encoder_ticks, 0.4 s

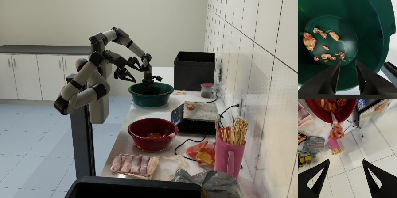R joints 44 70 127 -141 28 -41 -87, 275 -248 426, 80 2 -61, 27 88 39, 89. L joints -98 74 -117 -93 91 47 -7, 261 410 129, 5 1 -100, -17 -99 -1, 40. Camera 497 -1749 847, -10 93 -34, 99 11 0
2552,2843,3496,443,2371,1584,1055,89,930,2887,714,986,3082,2580,1966,40

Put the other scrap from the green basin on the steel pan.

2552,2843,3496,443,2371,1584,1055,89,1014,2914,712,1003,3000,2517,1930,41
